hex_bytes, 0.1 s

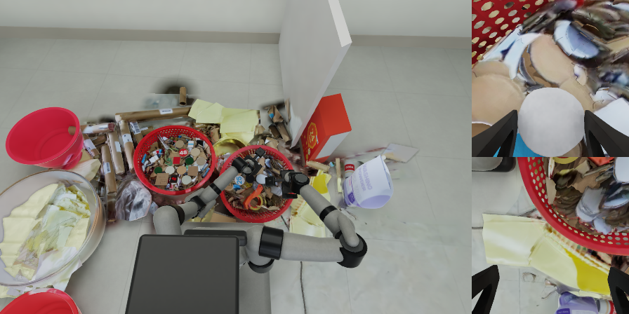R 255 1096 426, 0 100 1, 0 -1 100, 89. L 133 1249 627, 41 82 40, 70 0 -71, 52. Camera 1504, 1 88 48, 100 -2 0

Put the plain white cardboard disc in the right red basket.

8008008008008008000237FA80B81B7FC7FF7F78FC
